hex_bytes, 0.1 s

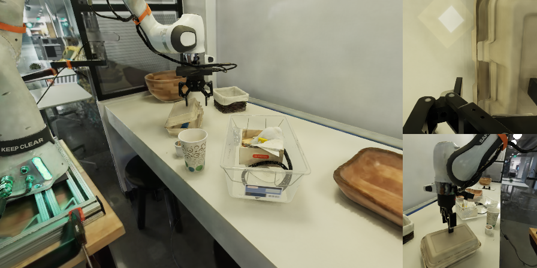R -37 310 886, -1 100 -1, -100 -1 10, 81. Camera 410, -2 46 89, 100 5 0

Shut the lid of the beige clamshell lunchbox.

8007FA81580A8027FE194
